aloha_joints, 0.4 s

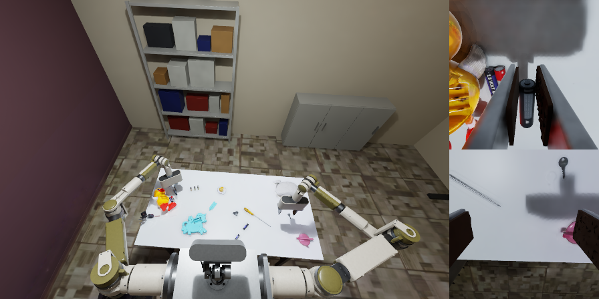R joints -2 24 -108 90 89 43, 382 -412 190, -3 1 -100, -2 -100 -1, 84. L joints 12 63 -50 92 -83 127, 587 346 66, -9 -2 -100, 50 -86 -3, 13. Camera -73 -5 1317, 65 -1 -76, 1 -100 2
[0.214, 1.095, -0.880, 1.606, -1.451, 2.211, 0.16, -0.034, 0.411, -1.878, 1.571, 1.561, 0.743, 1.00]

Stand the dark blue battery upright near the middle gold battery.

[0.225, 0.861, -1.264, 1.528, -1.112, 1.507, 0.08, -0.034, 0.411, -1.878, 1.571, 1.561, 0.743, 1.00]
